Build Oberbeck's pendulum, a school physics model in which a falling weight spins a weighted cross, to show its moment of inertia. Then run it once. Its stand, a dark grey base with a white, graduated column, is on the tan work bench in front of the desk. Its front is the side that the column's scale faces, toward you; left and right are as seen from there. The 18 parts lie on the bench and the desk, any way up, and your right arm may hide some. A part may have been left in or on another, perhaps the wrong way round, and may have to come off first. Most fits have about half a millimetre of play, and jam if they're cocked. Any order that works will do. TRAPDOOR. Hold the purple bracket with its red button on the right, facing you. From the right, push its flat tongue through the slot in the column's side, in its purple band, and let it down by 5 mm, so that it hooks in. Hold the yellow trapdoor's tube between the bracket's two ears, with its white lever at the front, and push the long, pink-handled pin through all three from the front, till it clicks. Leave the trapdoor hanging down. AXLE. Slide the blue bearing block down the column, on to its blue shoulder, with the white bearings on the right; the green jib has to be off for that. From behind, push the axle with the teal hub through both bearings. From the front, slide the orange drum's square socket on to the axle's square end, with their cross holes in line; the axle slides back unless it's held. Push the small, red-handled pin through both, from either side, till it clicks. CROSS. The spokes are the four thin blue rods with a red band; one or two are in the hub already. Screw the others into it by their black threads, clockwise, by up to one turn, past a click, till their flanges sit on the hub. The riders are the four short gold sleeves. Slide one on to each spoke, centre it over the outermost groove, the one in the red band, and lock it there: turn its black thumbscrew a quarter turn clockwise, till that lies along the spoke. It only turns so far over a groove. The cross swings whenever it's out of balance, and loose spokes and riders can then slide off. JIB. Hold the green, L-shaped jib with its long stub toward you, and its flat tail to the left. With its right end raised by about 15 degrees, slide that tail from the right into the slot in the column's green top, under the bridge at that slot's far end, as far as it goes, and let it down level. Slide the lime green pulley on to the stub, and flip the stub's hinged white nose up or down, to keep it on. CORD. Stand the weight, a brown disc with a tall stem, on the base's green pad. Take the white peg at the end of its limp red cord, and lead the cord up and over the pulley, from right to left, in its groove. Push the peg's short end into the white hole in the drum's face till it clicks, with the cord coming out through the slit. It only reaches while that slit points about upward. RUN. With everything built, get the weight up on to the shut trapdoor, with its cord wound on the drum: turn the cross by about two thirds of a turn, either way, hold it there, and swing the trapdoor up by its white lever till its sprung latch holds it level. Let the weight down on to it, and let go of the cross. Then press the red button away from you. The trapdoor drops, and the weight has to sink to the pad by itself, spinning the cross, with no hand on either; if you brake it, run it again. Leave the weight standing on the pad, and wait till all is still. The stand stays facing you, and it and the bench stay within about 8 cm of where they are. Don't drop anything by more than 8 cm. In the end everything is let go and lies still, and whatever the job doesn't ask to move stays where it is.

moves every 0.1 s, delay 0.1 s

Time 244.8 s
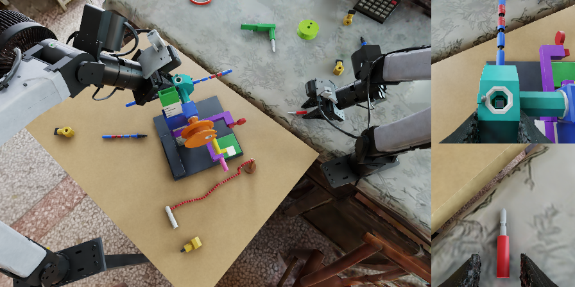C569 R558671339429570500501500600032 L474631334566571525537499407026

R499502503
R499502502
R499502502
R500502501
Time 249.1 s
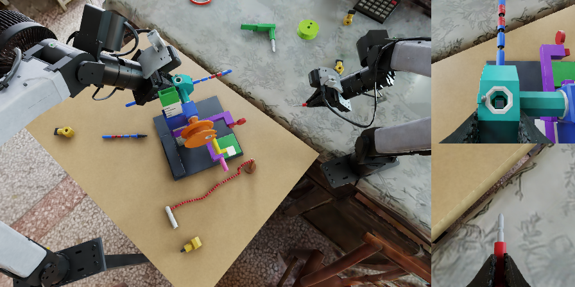C569 R559659341431573500499499600008 L474631334565571525538499407026

R475461491489498506500 L495509505500498503500
R472459494489498507500 L496508504501498503500
R467461497490498507500 L497508504501499503500
R462465496490497508500 L497508503501499503500
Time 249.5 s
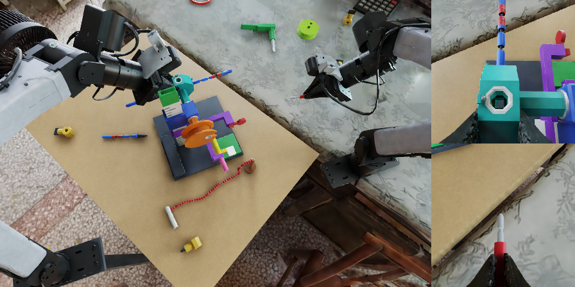C569 R553650341431572493494504600008 L474632334565571525538498407026

R457465496490496509500 L497507503
R454466494490496509500 L497507503
R452467490488495509500 L497507503
R452469487488495510500 L497507503
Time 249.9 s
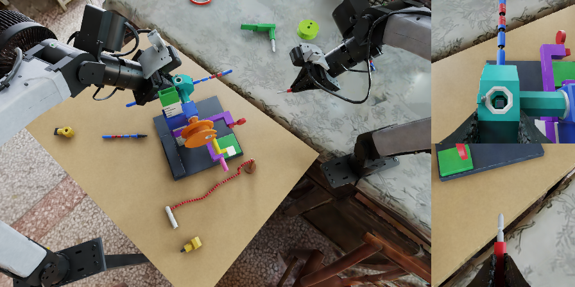C569 R541644340432572484485509599008 L474632335565571525538498407026

R452470484487495510500 L498506502
R451470482488495509500 L498506502
R451470482489495509500 L498506502
R450472482490496508500 L497506503
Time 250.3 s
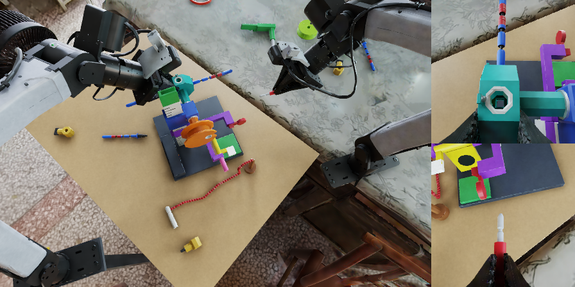C569 R529640335435570472477518596008 L474632335565571525538498407026

R450474481490496508500 L497507503
R453476482491497507500 L497506503
R453477480492496508500 L497506502
R455478479492496508500 L497506503
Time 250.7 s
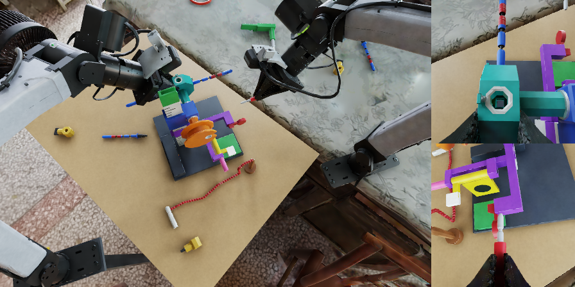C569 R517637329437569464472524593008 L474632335565571525538498407026

R458479478493496508500 L498506502
R466480484493498508500 L498506502
R470481486494498509500 L498507502
R472482487494499509500 L497507503
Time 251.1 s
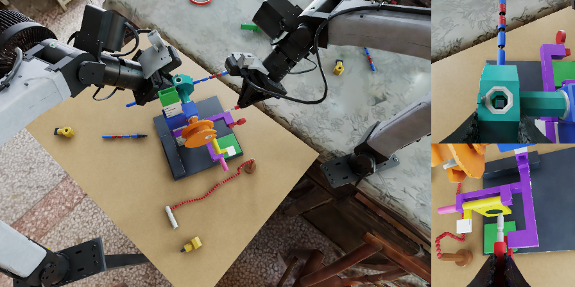C569 R510636324439568460469527591008 L474632335565571525538498407026

R473483486495498509500 L497506503
R475482487495498509500 L497506503
R479482491496498509500 L497506503
R480483492496498508500 L499504501500500502500
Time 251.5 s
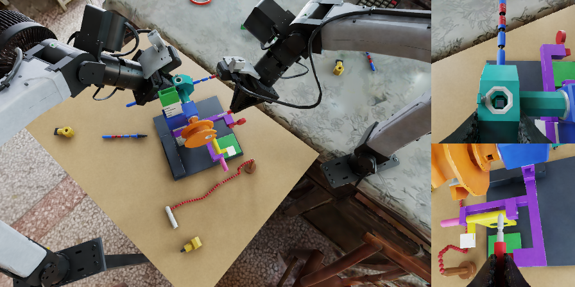C569 R505636321439567458469529591008 L474632335565571525538498407026

R480483492496498508500 L500502499500500501500
R480484491496498508500 L501500498500501500500
R480484491496498508500 L502499497
R480484491497498508500 L502497496500502499500
